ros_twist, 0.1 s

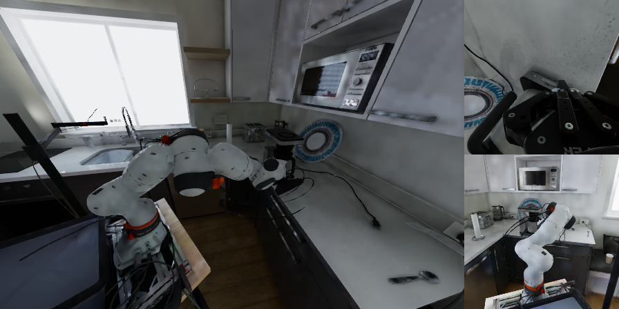R 740 -310 62, 69 5 -72, -62 54 -56, 0. Camera 14 -583 619, 61 65 -45, 73 -69 0

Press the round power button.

twist: {linear: {x: 0.007, y: 0.016, z: -0.039}, angular: {x: 0.00, y: 0.00, z: 0.00}}
gripper: {position: 0.000}
